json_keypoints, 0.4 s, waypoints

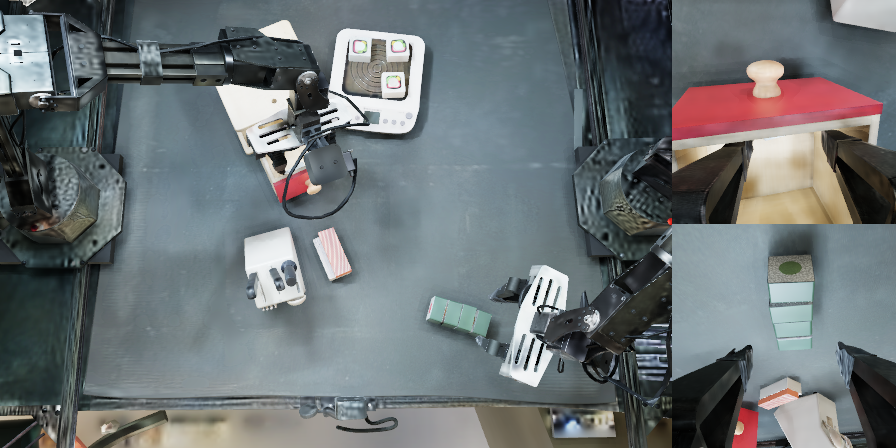R -198 -198 97, 14 33 -94, -93 38 0, 54. L 52 83 75, -25 10 -96, -41 89 20, 42. Camera -282 14 964, 26 1 -97, -1 -100 -1
{"right": {"points": [-214.4, -236.9, 208.9, -163.6, -211.8, 96.8, -232.4, -183.8, 96.5]}, "left": {"points": [82.0, 70.1, 190.1, 39.1, 110.0, 80.9, 64.6, 55.1, 68.4]}}

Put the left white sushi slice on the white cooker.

{"right": {"points": [-214.3, -236.9, 208.8, -163.0, -212.1, 96.6, -232.7, -183.6, 96.4]}, "left": {"points": [82.8, 70.7, 165.3, 39.9, 111.0, 56.2, 65.8, 55.9, 43.4]}}
